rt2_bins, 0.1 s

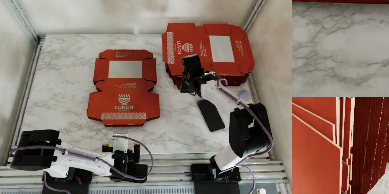R 416 -199 128, 66 0 -75, -75 0 -66, 92. L 99 83 71, 69 1 -72, 1 -100 0, 93. Camera -136 0 967, 46 -1 -89, 0 -100 2

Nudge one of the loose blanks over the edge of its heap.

0 128 128 128 128 128 128 0 128 128 128 128 128 128 0
